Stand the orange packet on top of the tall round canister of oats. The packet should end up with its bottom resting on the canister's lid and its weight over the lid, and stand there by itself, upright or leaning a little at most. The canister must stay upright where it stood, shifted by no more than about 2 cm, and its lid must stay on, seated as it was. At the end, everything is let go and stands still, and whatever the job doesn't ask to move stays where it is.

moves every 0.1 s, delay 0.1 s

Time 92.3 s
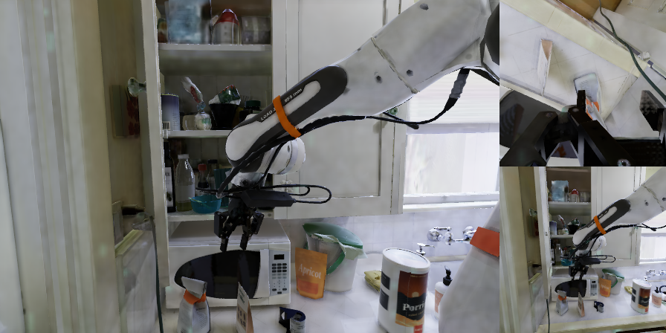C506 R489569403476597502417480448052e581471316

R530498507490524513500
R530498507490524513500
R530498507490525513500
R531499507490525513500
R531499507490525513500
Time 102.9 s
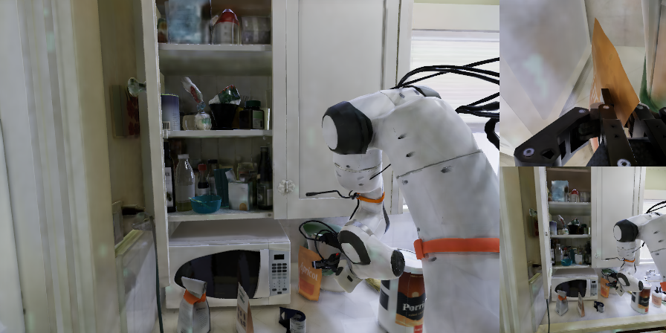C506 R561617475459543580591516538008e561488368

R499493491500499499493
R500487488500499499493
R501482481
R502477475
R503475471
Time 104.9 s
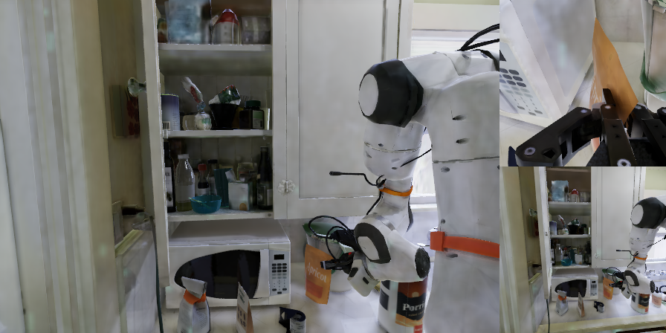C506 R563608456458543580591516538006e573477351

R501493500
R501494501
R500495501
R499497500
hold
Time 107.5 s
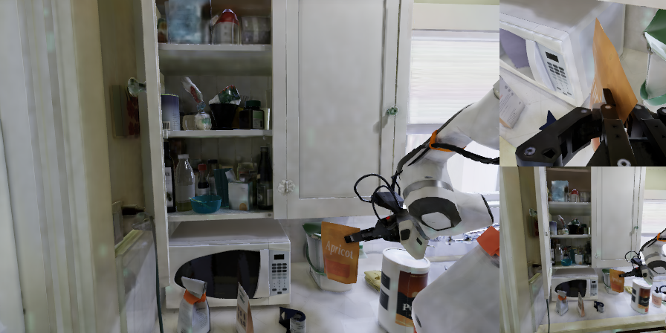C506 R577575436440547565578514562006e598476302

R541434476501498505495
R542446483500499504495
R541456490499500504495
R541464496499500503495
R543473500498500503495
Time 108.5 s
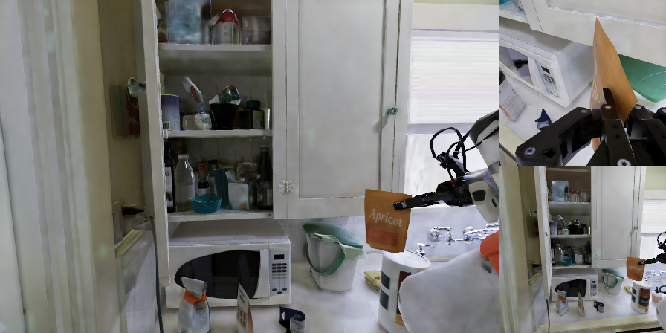C506 R612548427437542566576515563006e596481286

R536500509497498500495
R530501510497497499495
R525502509498497499495
R523501508498497500495
R521501507498497500495
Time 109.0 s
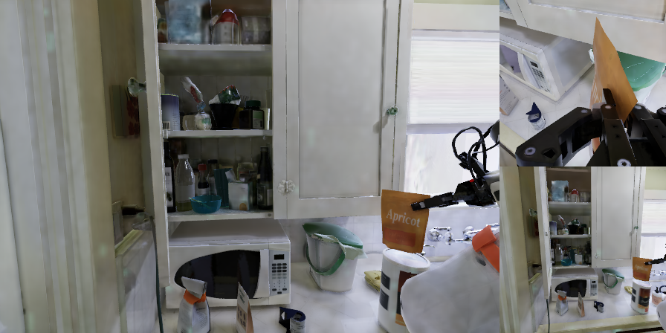C506 R624549428438543565576516563006e598478295

R518499506
R515498507
R513497507
R512496507
R511496507
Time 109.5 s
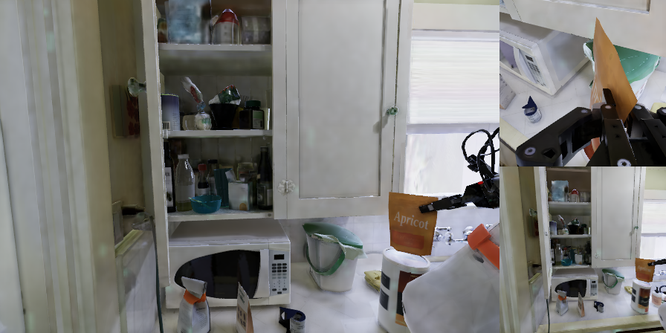C506 R629551429437544564576516563006e600476300

R510495507
R507494506
R505493507
R502492507
R501492507
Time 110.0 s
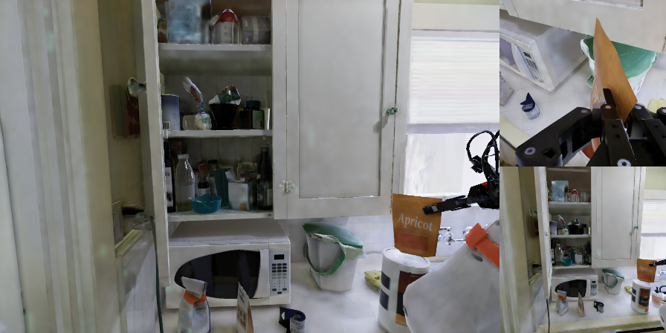C506 R632552429437545563576516564006e600476303

R501492506
R501492506
R502493506
R501496505
R501499503
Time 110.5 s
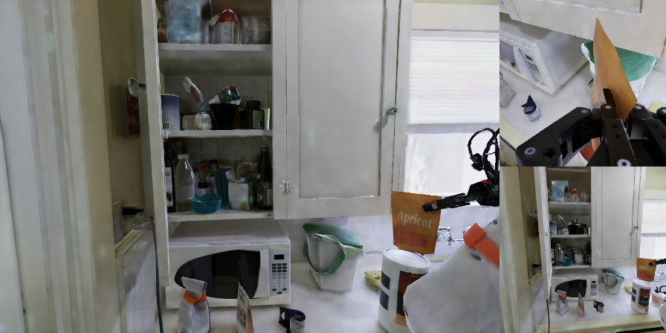C506 R632550430436544563575516565006e600475305

hold
hold
hold
R499499498
R499498499
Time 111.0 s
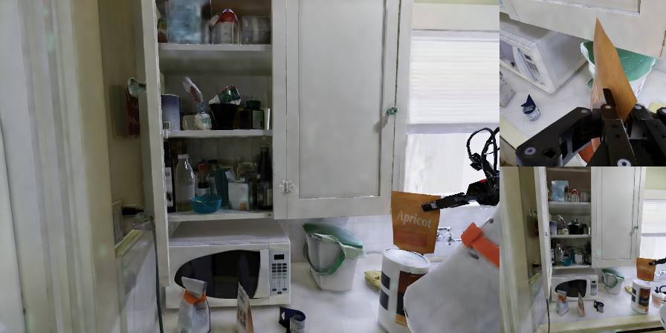C506 R632550430436544563575517564005e600475307

R499498499
R499498499
R499498499
R499498499
R494503503
R490506506
R489507507
R489512506
R492515505501501499495
R495517505
R498518505
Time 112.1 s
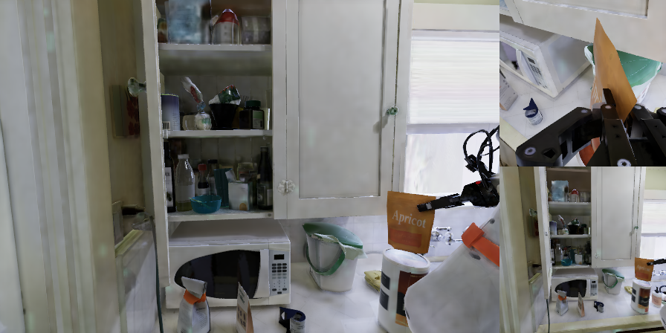C506 R629551432434542562573517566005e600475307

R500516504
R501517504499502498495
R502518504499502498495
R502519504499502498495
R502517504498502497495
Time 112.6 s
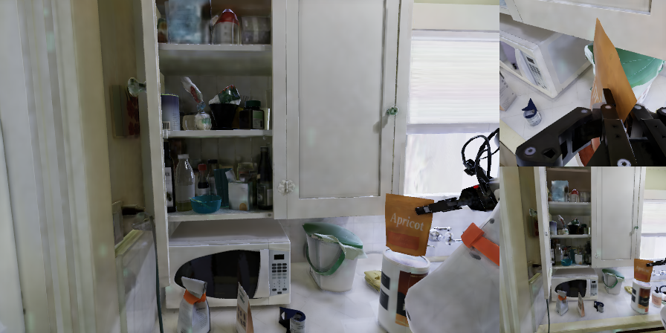C506 R628554432434541563573516566005e600475308

R502514503498502497495
R502512503498502498495
R502511503499502498495
R502510503
R502510503
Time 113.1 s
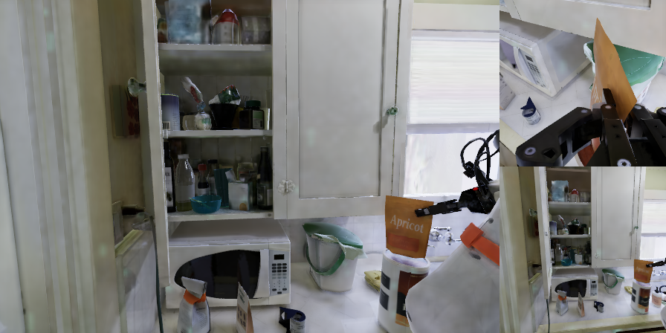C506 R628555432435542563574516566005e600475309

R501509502
R500506502
R500503501
hold
hold
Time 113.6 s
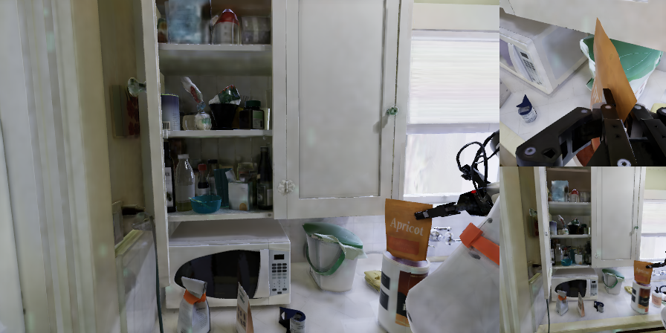C506 R628557433436543564575516564005e600475310

hold
R500500500500500500540
R500500500500500500540
R500500500500500500540
R500500499499499500535
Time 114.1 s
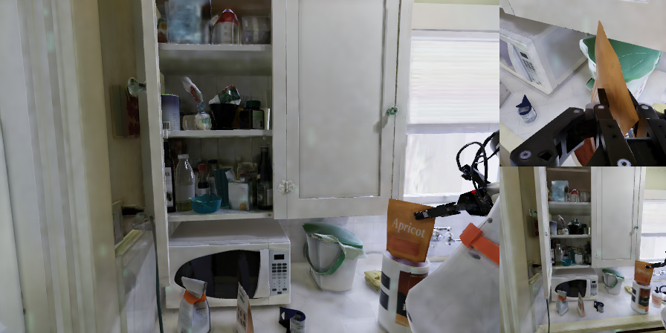C506 R628557433436543564575515564025e600475309

R508495492499499500526
R515490485499499500517
R523485476499499500509
R525481469
R523480468
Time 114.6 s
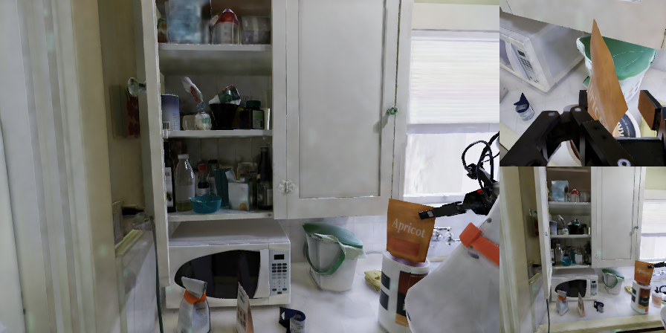C506 R634556430438544564576514564051e600475308

R515483475
R510485477
R507487479498498502500
R506488479498498502500
R506488479498498502500
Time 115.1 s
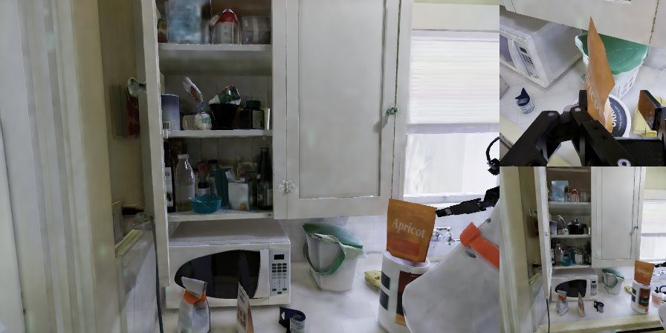C506 R639552424438544565576513564051e599475305

R505488480498498502500
R504489481497498502500
R504490482497498502500
R503490483497498502500
R503490483497498503500
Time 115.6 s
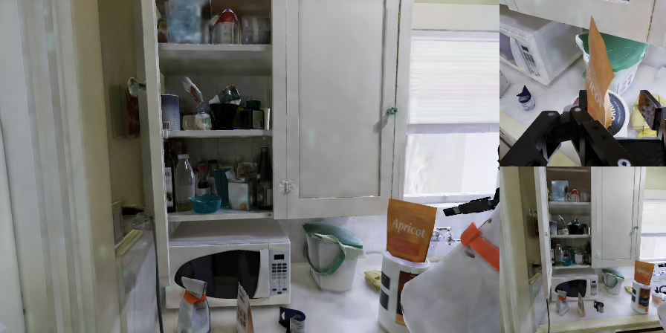C506 R641551421438544565576512564051e599476303

R502491485497498503500
R501493487498498502500
R499494489498498502500
R498494489497498502500
R498494490497498502500
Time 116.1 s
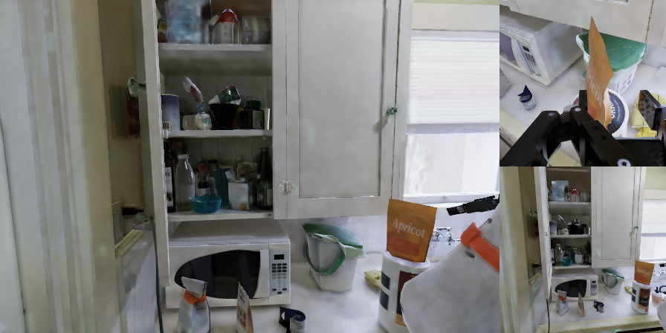C506 R642550419438544565576513564051e599476302

R498494490497498502500
R499494491
R500495494
R500497497
hold
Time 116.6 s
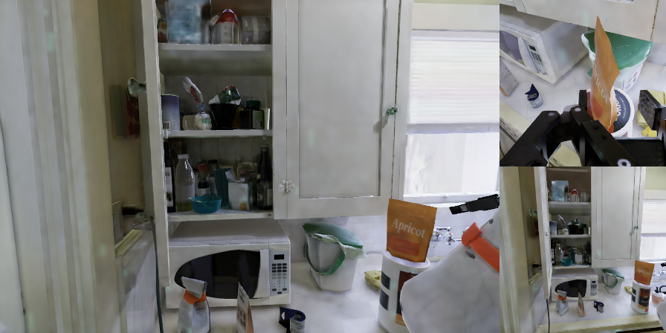C506 R642548417436544563575516564051e599476301

hold
R500502501
R500502501
R500502501
R500502501
R500502501
R500502501
R500502501
R500502501
R500502501
R500502501
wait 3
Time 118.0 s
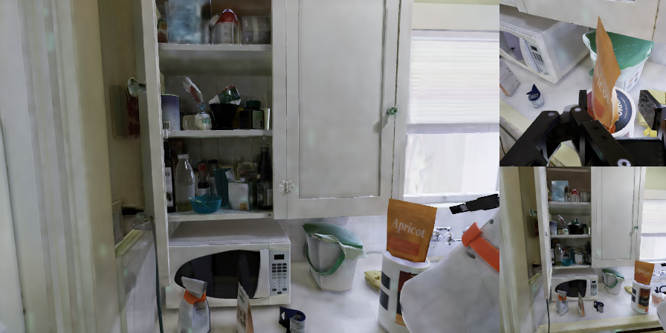C506 R642548417436544563575516565051e599476301

hold
hold
hold
hold
hold
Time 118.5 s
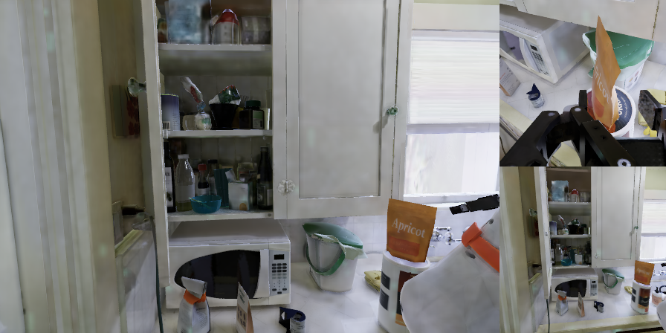C506 R642549417436544563575516564051e599476301

done
